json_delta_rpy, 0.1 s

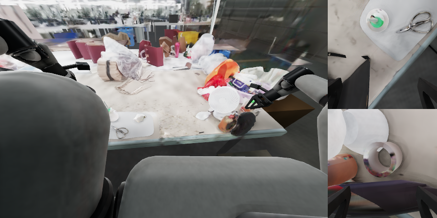R 492 -455 113, 6 47 -88, 39 -83 -41, 76. L 433 457 258, 11 -13 -98, -76 -66 0, 88. Base. Camera 63 61 532, 70 1 -71, 1 -100 0

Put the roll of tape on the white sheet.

{"right": {"grip": 0.86}, "left": {"position": {"x": 1.1, "y": 14.7, "z": 9.3}, "rotation": {"roll": 0.1, "pitch": -0.2, "yaw": 3.4}, "grip": 0.98}}
